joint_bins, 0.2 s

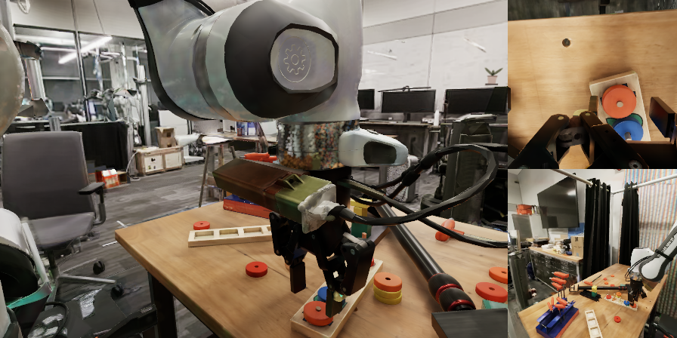R joints 25 -13 -46 -165 -20 155 1, 339 -92 43, 1 1 -100, 6 100 1, 50. Camera 65 -308 277, 63 75 -21, 76 -65 -2

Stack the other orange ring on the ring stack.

129 130 128 128 130 130 126 159
